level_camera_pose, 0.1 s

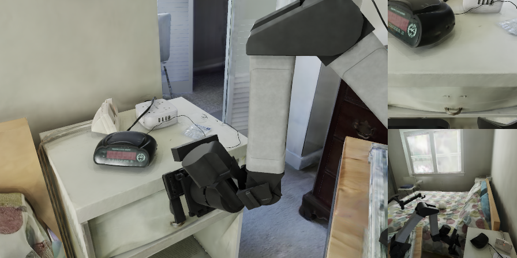R -13 482 526, -48 48 73, 83 -1 55, 74. Camera 617, 0 49 87, 100 0 0
R497621382452548573583499555074

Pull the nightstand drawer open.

R498630382452551571583498556074
